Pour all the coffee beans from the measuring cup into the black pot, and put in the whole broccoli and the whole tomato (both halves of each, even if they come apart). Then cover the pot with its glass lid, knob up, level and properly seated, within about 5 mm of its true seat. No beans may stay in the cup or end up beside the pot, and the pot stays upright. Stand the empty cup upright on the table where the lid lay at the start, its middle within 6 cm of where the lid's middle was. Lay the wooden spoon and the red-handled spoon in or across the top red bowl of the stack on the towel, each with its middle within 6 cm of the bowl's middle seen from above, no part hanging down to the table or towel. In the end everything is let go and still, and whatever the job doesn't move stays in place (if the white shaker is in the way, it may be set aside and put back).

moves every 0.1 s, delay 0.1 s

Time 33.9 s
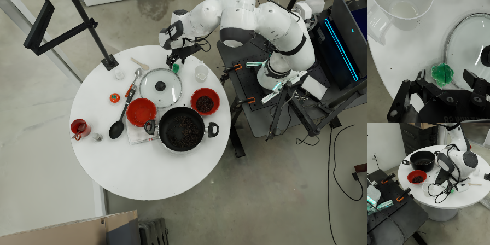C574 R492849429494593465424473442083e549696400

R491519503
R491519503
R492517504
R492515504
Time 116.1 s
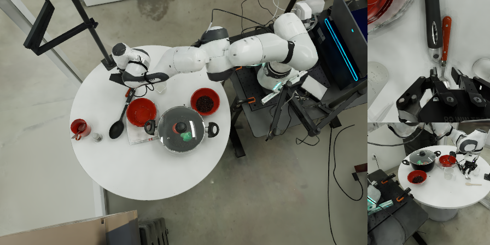C574 R429855412501600500409501541039e536743389

R496511498
R496511499
R496510499
R497509499
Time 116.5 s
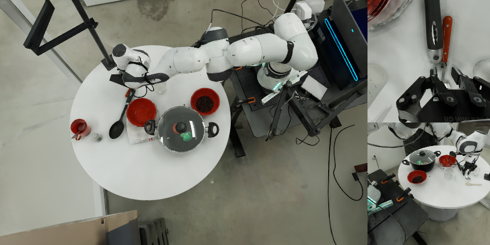C574 R429857411502600500409501541039e536745390

R497507499
R497506499
R497505499
R497505499
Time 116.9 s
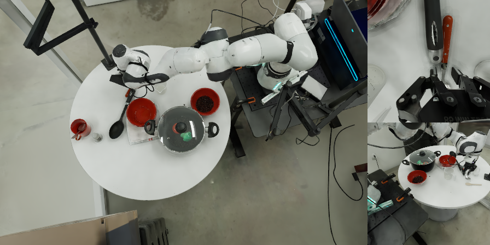C574 R429858411501600500409501541039e536746390

R498505500
R498505500
R499505500
R500505500
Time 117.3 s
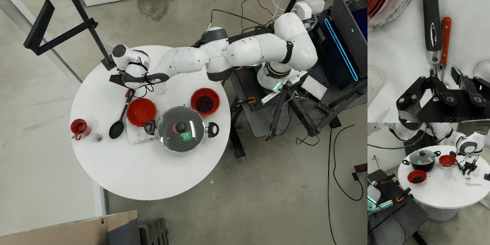C574 R428858411501600499409501540039e536746390

R500500500
hold
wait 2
R500499500500500500494
R500498500500500500494
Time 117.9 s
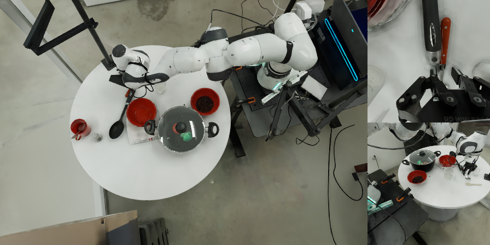C574 R428858411501600500408501540037e536746391

R500498500500500500463
R501499500500500500468
R501499500500500500470
R502500500500500500481
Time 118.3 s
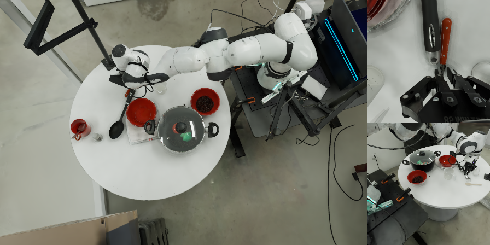C574 R428857411501600500408501540015e536746391

R502500501500500500489
R502500501500500500489
R502500501500500500489
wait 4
R502484499
R502468496499500500490
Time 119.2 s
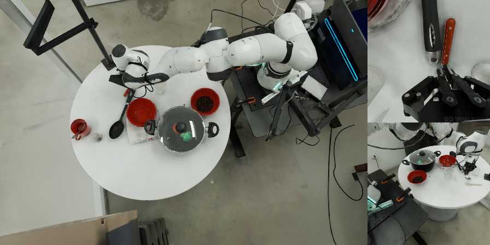C574 R428857411501600500409501541012e536744390

R504448484496498501490
R506431471493496502490
R511425456490494503490
R517427445487493503490
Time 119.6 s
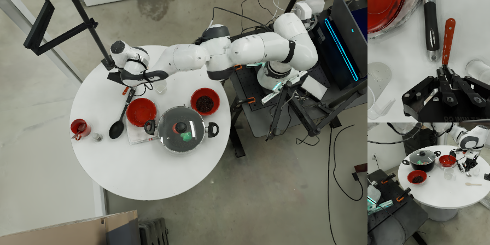C574 R427844407499600497408500539012e537735387

R517448456489495502490
R519464457490496502490
R518476460490496503490
R516481457490496504490
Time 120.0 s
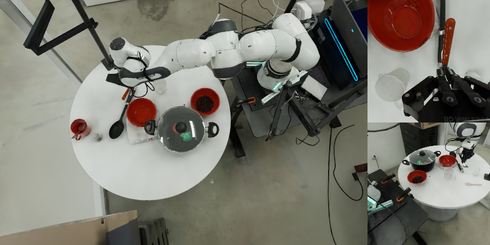C574 R431833395498599488406503534011e541721381

R510483467492497504490
R509484465492498504490
R508485462491498504490
R509487457491497505490
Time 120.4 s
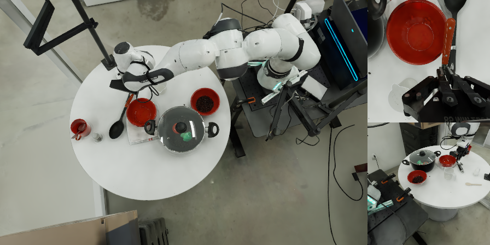C574 R435831383498598482405504531011e544715378

R506487467492498504490
R506487466493498505490
R506487464492498505490
R506487459491497505490
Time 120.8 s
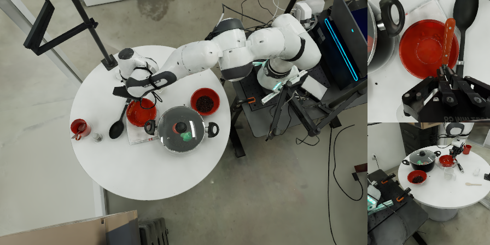C574 R439831371497597475404504528011e546712375

R504487468492498504490
R504488467492498504490
R504490465492498505490
R504492463491498505490
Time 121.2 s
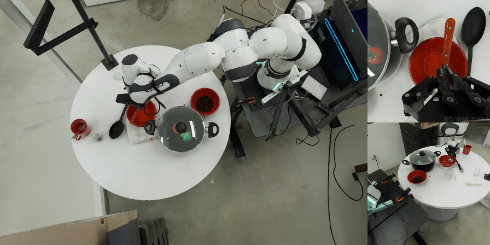C574 R442831358496595468403504523011e548709373

R502503473492498505490
R498511486493499505490
R495511498495500504490
R491513505496501503490
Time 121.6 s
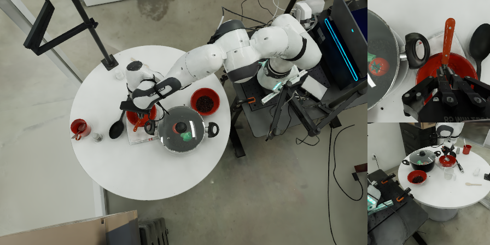C574 R446834350495593462402503521011e548709372

R487514506497501503490
R485513506498501503490
R484510504498501503490
R483508503498501504490
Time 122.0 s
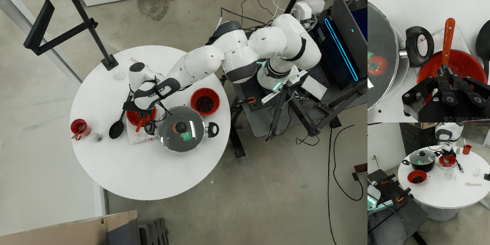C574 R447839351496592462402504520011e547711373

R481506502498501504490
R480506502497502504490
R480506502497502503490
R479506502497502503490
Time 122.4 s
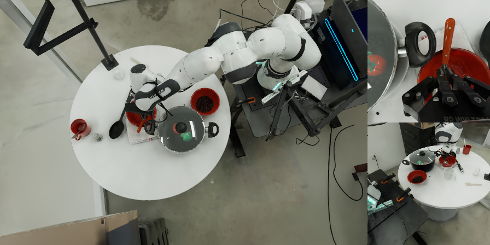C574 R448842351495592462402503520011e547713372

R479505503498501504490
R479503503498501504490
R480500502498501504490
R480499502498501503490
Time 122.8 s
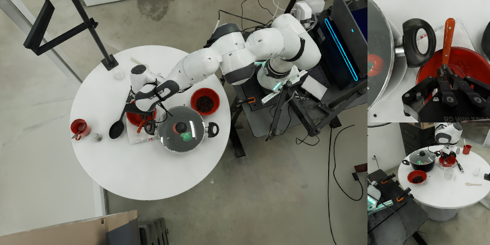C574 R448845351495592462402503520011e546714373

R480498503498502503490
R480497503498502503490
R481497503498502503490
R483498503498501503490
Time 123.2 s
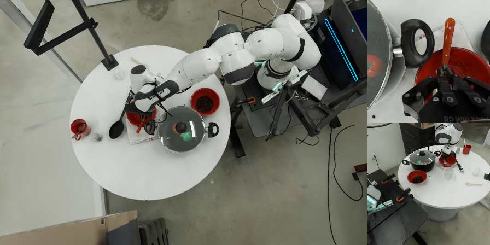C574 R447845351494592461402503521011e546715373

R488499502
R494500501
hold
hold
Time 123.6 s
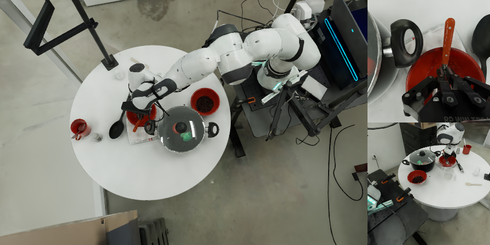C574 R442844352492591460402500522011e545717374

R502499499
R502498499
R503498499
R503499499
R503499499
R503499500
R502499500
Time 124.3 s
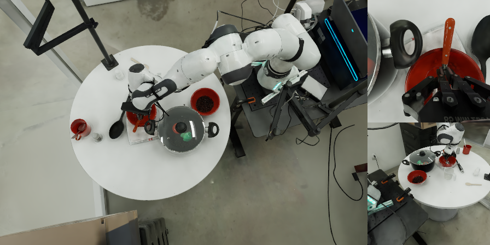C574 R442844351492591460402500521011e544717374

R502499500
R502499500
hold
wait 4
R502499501500501500519
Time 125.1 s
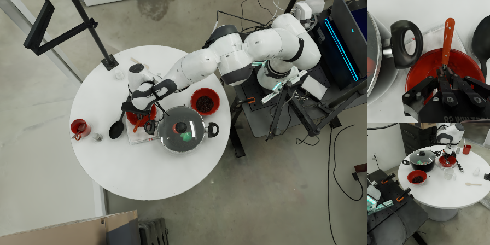C574 R443844351492591460402501521011e545717373

R502499501500501500519
R501499501500500500519
R501499500500500500509
hold
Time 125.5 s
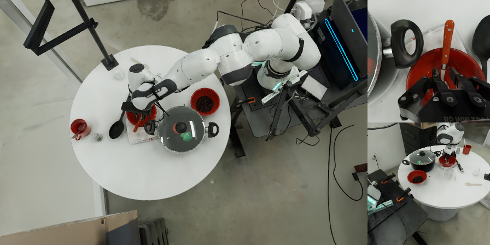C574 R443844351492591460402501521030e545717373

hold
hold
hold
hold
hold
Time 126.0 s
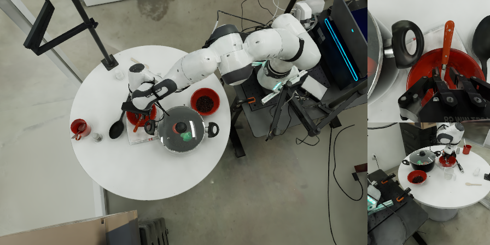C574 R443844351492591460402501521030e545716373

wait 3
R499486503501499500500
R499472506501498500500
R498467520503493501500
R499467533504488501500
R501474538505486501500
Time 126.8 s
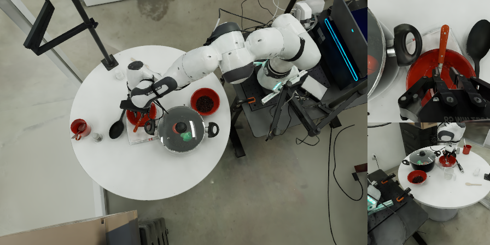C574 R441838353492592461402499518030e546714374

R501485545505484501500
R500494548506482501500
R500500545506483500500
R498502546506482501500
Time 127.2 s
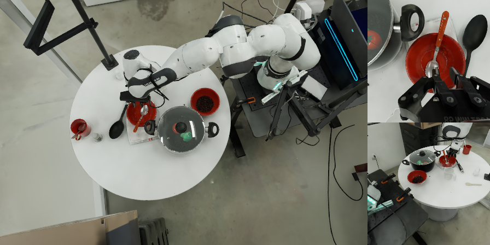C574 R441833368496594466400496502030e546710378

R495502546506481501500
R492501542505482501500
R490502544505481502500
R488505546506481502500
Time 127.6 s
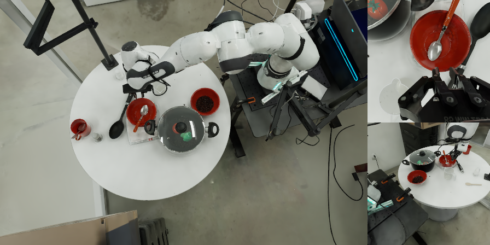C574 R442832379499595470401495488030e544710382

R489508543506482502500
R488511545507481502505
R487513547507480502505
R487514543507482501500
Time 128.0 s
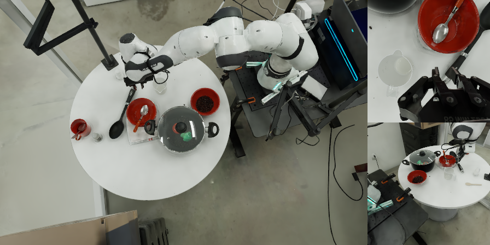C574 R441832391501597475405493471033e543710386

R487515545507482501500
R486517547507481501500
R487517544507482501500
R486518546507481502500
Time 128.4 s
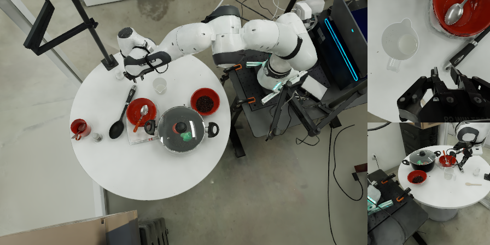C574 R440834404502598481411493455035e541714390

R486519547507480502500
R486519544507482502500
R486520546507481502500
R485521548508481502500
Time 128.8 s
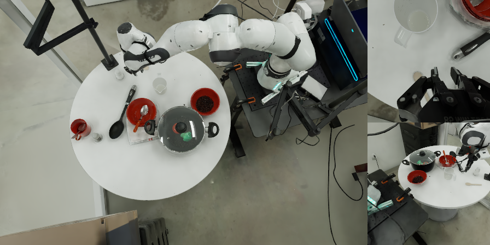C574 R439838416503599486420494441035e539718395

R485520545508482502500
R484520543507483503500
R484519538507484503500
R485518534506486503500
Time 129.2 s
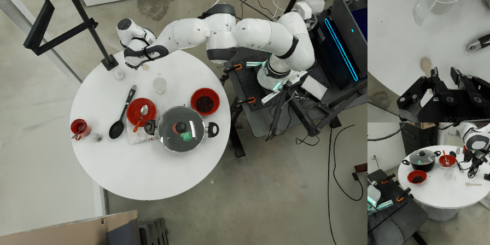C574 R438841428504600491430496429035e538722399

R485516529506488503500
R486515525505490503500
R486513521505491502500
R487512519504492502500
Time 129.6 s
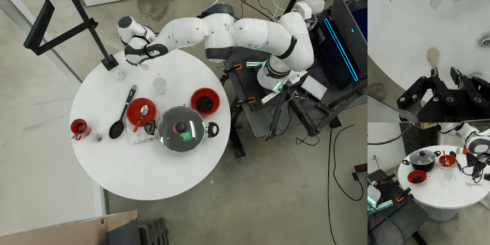C574 R437844435503600495438498422035e537725402

R487511517504493502500
R488511517504493502500
R489511517504493502500
R489511516504494502500
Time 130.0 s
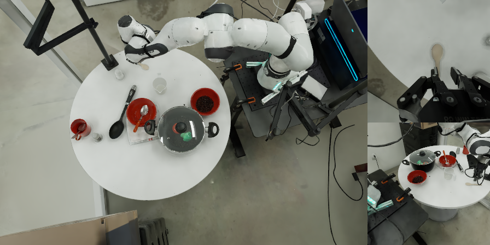C574 R436845438502600497441499419035e537727403

R489510513503495502500
R489509510503496502500
R490508508503497501500
R490508507502497501500
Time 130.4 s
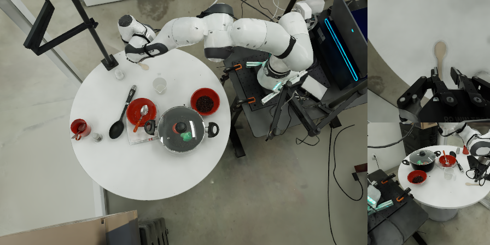C574 R436845440502600498443499418035e536728404

R490508507502497501500
R491508507502497501500
R491507506
R491504503
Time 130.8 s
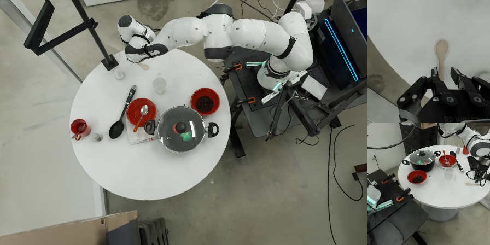C574 R436847441502600499444500417035e536729405

R492500500
R494497499
R497496498
R500497499
